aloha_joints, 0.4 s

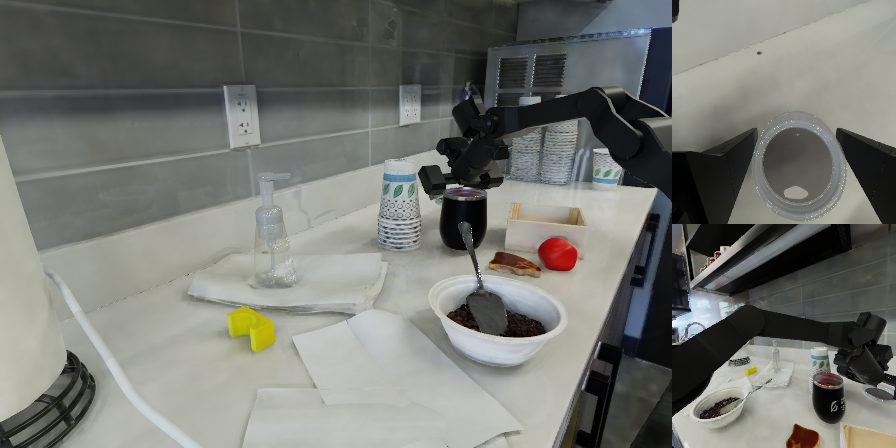R joints -19 141 129 -33 1 1, 610 -213 70, 66 -24 -71, -35 -94 0, 74. Camera 59 535 302, 76 -58 -31, -61 -79 -3
[-0.333, 2.461, 2.255, -0.584, 0.013, 0.018, 0.86]

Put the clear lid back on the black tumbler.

[-0.279, 2.212, 2.109, -0.694, 0.135, 0.137, 0.79]
